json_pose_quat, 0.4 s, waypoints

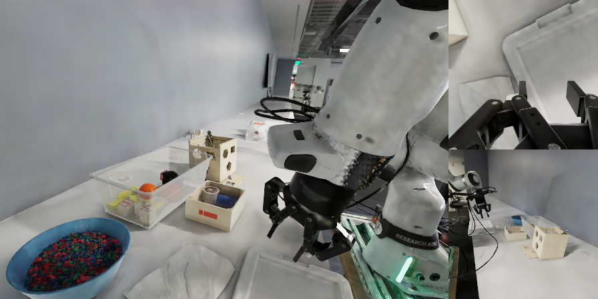R 312 283 116, 19 -26 -95, -85 43 -29, 48. Camera 347 609 362, 24 -93 -29, -96 -27 8
{"arm": {"position": [0.312, 0.283, 0.116], "rotation": [0.017, -0.509, 0.845, -0.162], "gripper": 0.048}}

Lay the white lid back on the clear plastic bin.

{"arm": {"position": [0.261, 0.310, 0.106], "rotation": [0.033, -0.583, 0.791, -0.182], "gripper": 0.044}}
